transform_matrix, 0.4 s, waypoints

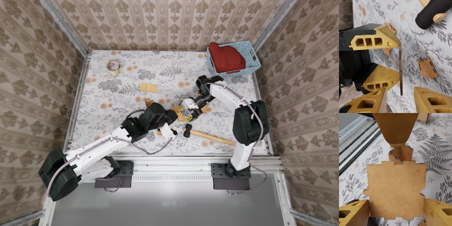R 269 -51 120, -44 72 -54, 86 51 -2, 52. L 241 0 159, 38 -66 -65, -33 56 -76, 27. Camera 23 21 850, 33 0 -94, 2 -100 1
right matrix: -0.266 0.858 -0.439 0.269 0.472 0.513 0.717 -0.051 0.840 -0.017 -0.542 0.120; gripper: 0.052
left matrix: -0.865 -0.329 0.378 0.241 -0.502 0.558 -0.661 0.000 0.007 -0.762 -0.648 0.159; gripper: 0.027

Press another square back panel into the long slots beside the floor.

right matrix: -0.264 0.858 -0.440 0.269 0.479 0.513 0.713 -0.052 0.837 -0.023 -0.546 0.120; gripper: 0.041
left matrix: -0.862 -0.337 0.379 0.247 -0.507 0.559 -0.656 -0.012 0.009 -0.758 -0.653 0.149; gripper: 0.028
